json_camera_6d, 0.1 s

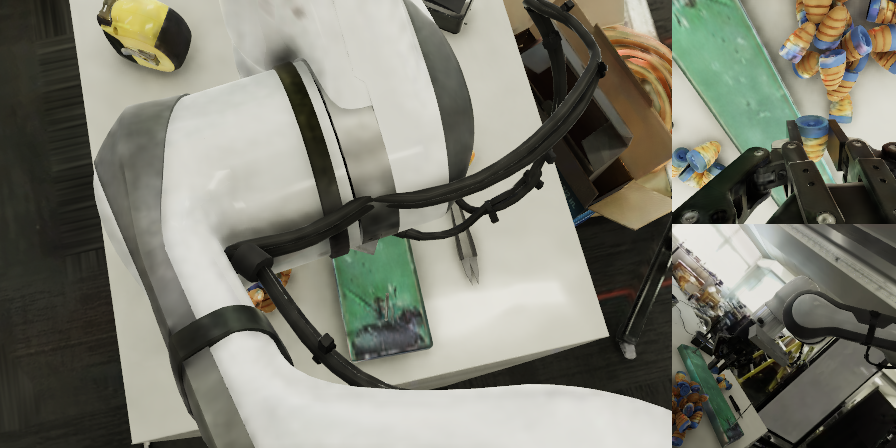R -21 -57 647, -1 24 97, -96 -27 5, 25. Camera 700, 0 -26 -97
{"arm": {"position": [-0.021, -0.057, 0.647], "rotation": [-0.277, 0.932, -0.233, -0.961, -0.272, 0.055], "gripper": 0.025}}

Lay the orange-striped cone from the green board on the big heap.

{"arm": {"position": [-0.102, -0.077, 0.659], "rotation": [0.100, 0.960, -0.261, -0.995, 0.097, -0.025], "gripper": 0.004}}
